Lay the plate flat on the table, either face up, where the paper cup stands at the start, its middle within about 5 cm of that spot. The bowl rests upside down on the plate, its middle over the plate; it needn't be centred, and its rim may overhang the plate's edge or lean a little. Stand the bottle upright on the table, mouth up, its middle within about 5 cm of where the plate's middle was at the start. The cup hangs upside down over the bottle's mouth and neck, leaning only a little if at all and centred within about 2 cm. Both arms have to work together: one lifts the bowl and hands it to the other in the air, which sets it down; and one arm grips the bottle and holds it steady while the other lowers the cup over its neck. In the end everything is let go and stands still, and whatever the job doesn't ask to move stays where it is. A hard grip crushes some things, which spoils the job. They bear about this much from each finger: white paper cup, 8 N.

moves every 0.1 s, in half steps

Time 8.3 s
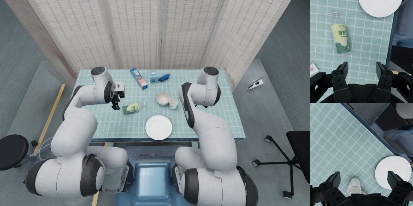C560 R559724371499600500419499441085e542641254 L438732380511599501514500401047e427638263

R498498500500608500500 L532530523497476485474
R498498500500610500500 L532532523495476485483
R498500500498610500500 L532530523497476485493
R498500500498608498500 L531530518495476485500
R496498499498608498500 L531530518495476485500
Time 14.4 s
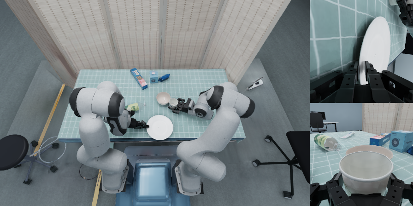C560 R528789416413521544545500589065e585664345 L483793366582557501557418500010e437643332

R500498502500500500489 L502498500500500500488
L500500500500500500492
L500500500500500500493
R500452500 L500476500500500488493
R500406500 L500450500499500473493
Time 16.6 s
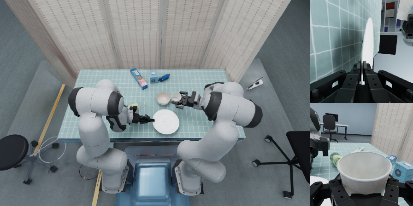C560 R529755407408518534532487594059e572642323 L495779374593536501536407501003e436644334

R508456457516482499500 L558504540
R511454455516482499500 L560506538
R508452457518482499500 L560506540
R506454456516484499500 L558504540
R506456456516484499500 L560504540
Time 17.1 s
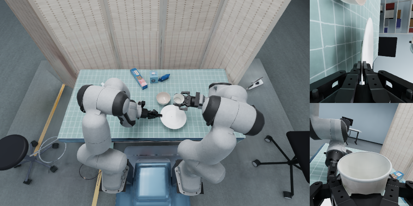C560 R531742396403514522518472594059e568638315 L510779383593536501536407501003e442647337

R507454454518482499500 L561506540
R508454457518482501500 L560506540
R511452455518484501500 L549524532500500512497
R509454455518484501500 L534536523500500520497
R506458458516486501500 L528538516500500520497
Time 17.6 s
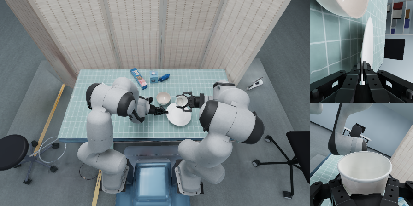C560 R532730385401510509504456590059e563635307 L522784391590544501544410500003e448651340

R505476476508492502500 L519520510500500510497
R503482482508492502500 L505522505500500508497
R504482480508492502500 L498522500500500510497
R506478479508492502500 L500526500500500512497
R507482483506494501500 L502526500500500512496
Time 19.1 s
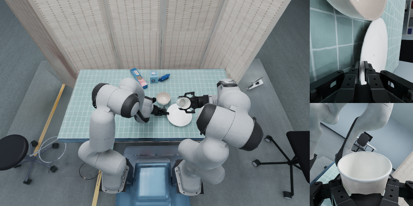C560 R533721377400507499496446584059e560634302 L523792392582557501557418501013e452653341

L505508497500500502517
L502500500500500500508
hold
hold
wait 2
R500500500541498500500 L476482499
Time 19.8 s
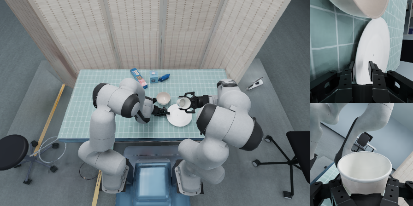C560 R534721377400507499495440580059e560634302 L523792392582558501558418501026e452652340

R500500500579494501500 L453464499
R500500500557496501500 L457466500
R500502500553496500500 L463464501507508507540
R500502500575496500500 L467464504513514517540
R498502498557496501500 L468460508511510514540
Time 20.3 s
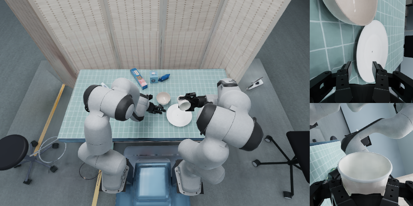C560 R534721377400507499493405530059e560634302 L512782394578563501563422492043e447646333

R498502498561496502500 L463468503511512516540
R500502500586494500500 L457488502516518523532
R500502500596494500500 L449478513519520528523
R500502500596494500500 L451470511517520526514
R500502500596494500500 L450478507515522525505
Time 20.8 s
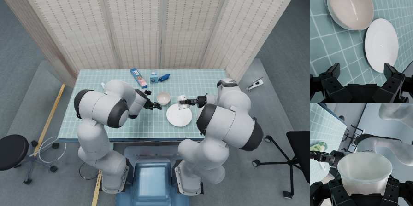C560 R534721377400507499494413451059e560634302 L500776396563578500574440469080e443640323

R498502500596494500500 L449482509514524525500
R498502500596494500500 L449480511513524527500
R498502500596494500500 L447482510513524527500
R500502500595494502500 L449484509511524527500
R500504498595494502500 L447488508509526526500
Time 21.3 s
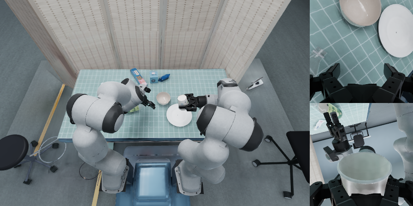C560 R534720377400507499500486401059e560634302 L487772398543590498575463446080e439637317

R498504498553496500500 L447492512509526526500
R498504500512500500500 L447494512507526526500
L445498510507526526500
L445498512505528525500
L445502512503528525500
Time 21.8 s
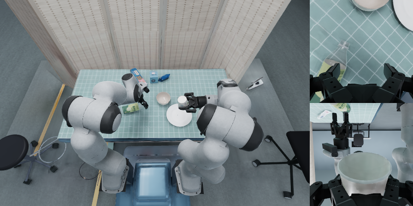C560 R534721377400507499501500400059e560634302 L473771401521598496564484425080e437636316

L444504514503528525500
L444508516503528525500
L444512514501528525500
L449512513499526524500
L459510514498520520500
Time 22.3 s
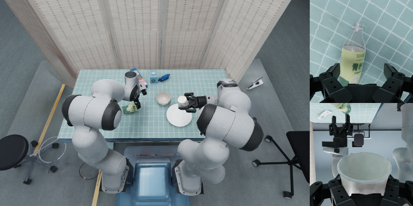C560 R534721377400507499501500400059e560634302 L459773404498600495545497411080e437637318

L468506510499516516500
L482504507498510508500
L485504505499508506500
L482504507498508508500
L480506506498508510500
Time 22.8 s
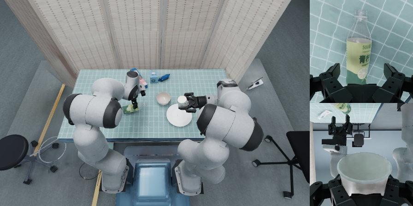C560 R534721377400507499501500400059e560634302 L454774405489599495537499407080e437637320

L485504505498508508500
L487504506499508506500
L484504507499508506500
L485504505499506506500
L493502505
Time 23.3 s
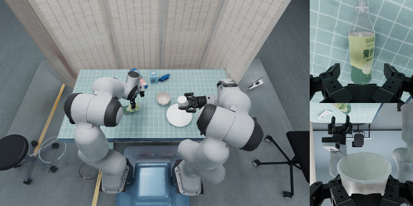C560 R534721377400507499501500400059e560634302 L450775406484599495531500405080e437638321

hold
hold
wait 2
L494530499
L489560496
L489570496
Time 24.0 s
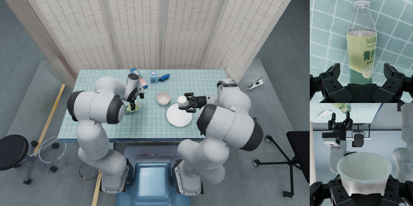C560 R534721377400507499501500400059e560634302 L449782405484598494531499405080e439640325

L490562498
L492554500
L490544500
L494532501
L498512502
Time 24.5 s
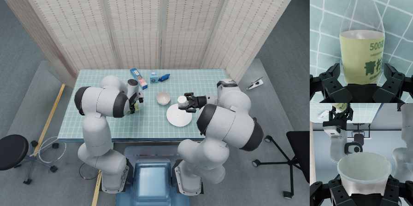C560 R534721377400507499501500400059e560634302 L447794405484598494531500405080e441645334

L498510502
L498510500500502500476
L498504502502502500476
L500498502502500500480
L500498500500500500490
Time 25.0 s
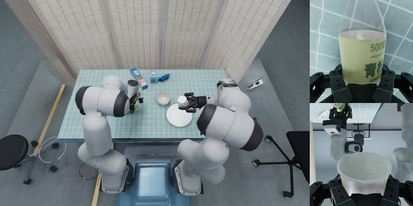C560 R534721377400507499501500400059e560634302 L447795405483598495530500405057e442645334

hold
hold
hold
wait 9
L500474500
L500448500
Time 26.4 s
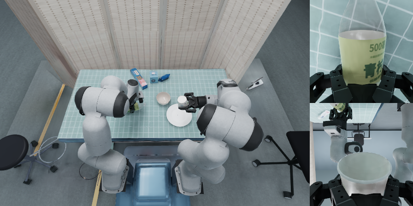C560 R534721377400507499501500400059e560634302 L447792405483598495530500405056e441644333

L500430500
L498434498
L498470498
L500492500
L500508500
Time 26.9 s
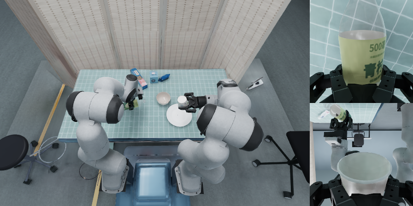C560 R534721377400507499501500400059e560634302 L447781405483598494530499405056e437639324

L502504502
hold
hold
L513476494503502484500
L525448486504502468500
L518454483503502474500
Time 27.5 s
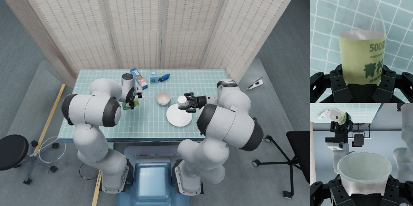C560 R534721377400507499501500400059e560634302 L450775404496600497529498404056e435637319

L516458481503504476500
L532462484504504470500
L543450476506504460500
L539454467506504460500
L550474465505506462500
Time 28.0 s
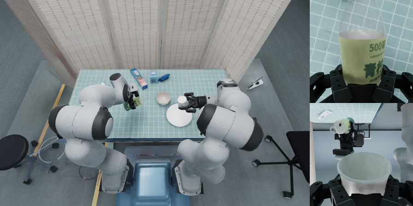C560 R534721377400507499501500400059e560634302 L459765398525597500524494403056e430633306

L555480468506506460500
L558484464506504460500
L558486464508502461500
L561492461509502463500
L563494459510504461500
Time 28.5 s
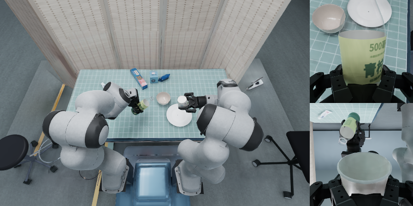C560 R534721377400507499501500400059e560634302 L475761389557582504518492402056e428633300

L535498476505502476500
L532500480504502478500
L548498475508502471500
L543500476507502475500
L536508474506500479500
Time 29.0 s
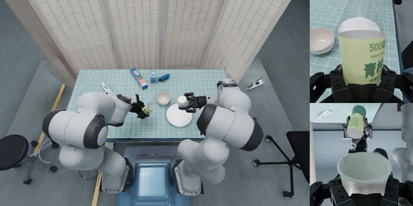C560 R534721377400507499501500400059e560634302 L485761382574567507515493401056e427633300

L548498475508502471500
L539502475507502477500
L534512474506500479500
L547500477508500469500
R471500490499496506500 L556512464509500463500
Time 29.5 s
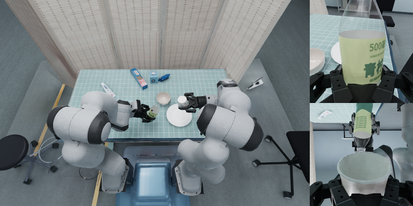C560 R533721377400506499501500400059e560634302 L497761374589545509513496401056e430634305

R443500481500494512500 L545524468508502471500
R438504482500496512500 L534512484507500477500
R442504485498498512500 L532524482507500477500
R444500485499496514500 L535536478507500473500
R442500485500494512500 L532540480507500475500
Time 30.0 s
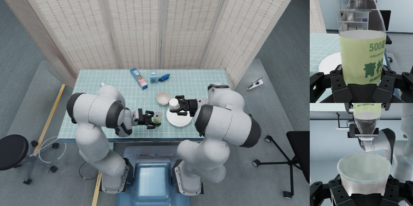C560 R518721371400494494506500400059e558634304 L507767368597523511512499401056e440639322

R441504487500496510500 L518552491505500487500
R447500488500498510500 L508550500501500494500
R444502483500496512500 L504552499
R467504492498498508500 L504532499
R478502498499498506500 L504508501
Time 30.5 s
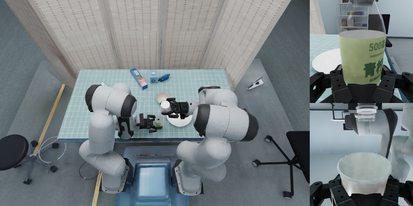C560 R506721368401485491509500400059e558634307 L509778367598518511511500401056e449649337

R478500496
R469500492499498506500
R475502493
R485502495499500504500
R486500497502498502500
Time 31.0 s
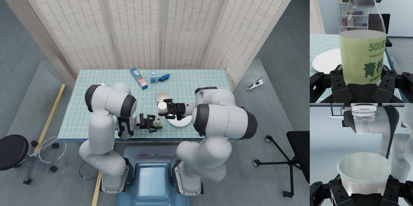C560 R501721367402482490510500401059e557635308 L509778367598518511512500401056e449649337

R484500497501498504500
R484502497
R486502497499500504500
R490502498
R494500499
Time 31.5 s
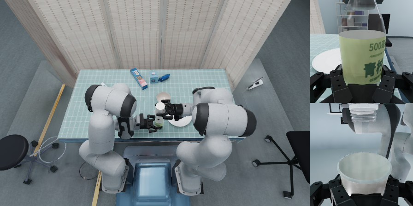C560 R498721366403479489511500401059e558635310 L509778367598518511512500401056e449649337

hold
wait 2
R500530502
R500560502
R500582500
R500550502
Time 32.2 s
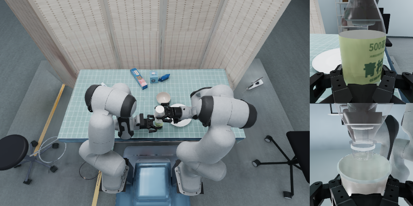C560 R497733366403478490510500401059e564640320 L509778367598518511512500401056e449649337

R502544502
R500548500
R500562498
R502538500
R502524502
